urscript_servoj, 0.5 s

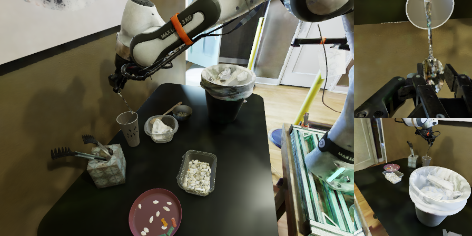R joints 7 37 -3 -84 -1 150 6, 833 63 322, 49 1 -87, 1 100 2, 35. Camera 352 564 655, 32 -72 -61, -93 -38 -3
servoj([0.1215, 0.6399, -0.0532, -1.4667, -0.0172, 2.6265, 0.1100])
rq_move(155)

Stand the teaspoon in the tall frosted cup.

servoj([0.1457, 0.6705, -0.0703, -1.4470, -0.0393, 2.6516, 0.1308])
rq_move(255)
